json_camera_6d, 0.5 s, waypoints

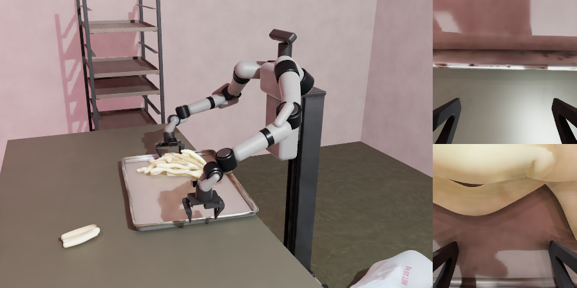R -222 73 2188, 7 99 10, -96 10 -25, 89. L -48 260 1574, -5 87 48, 96 -9 27, 90. Camera 836, 0 -94 -34
{"right": {"position": [-0.222, 0.073, 2.188], "rotation": [0.260, 0.077, -0.963, -0.963, 0.097, -0.252], "gripper": 0.089}, "left": {"position": [-0.048, 0.260, 1.574], "rotation": [-0.280, -0.477, 0.833, 0.959, -0.095, 0.268], "gripper": 0.090}}

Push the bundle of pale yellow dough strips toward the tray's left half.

{"right": {"position": [-0.219, 0.082, 2.190], "rotation": [0.258, 0.074, -0.963, -0.963, 0.099, -0.251], "gripper": 0.089}, "left": {"position": [-0.056, 0.283, 1.592], "rotation": [-0.272, -0.486, 0.830, 0.961, -0.097, 0.258], "gripper": 0.089}}
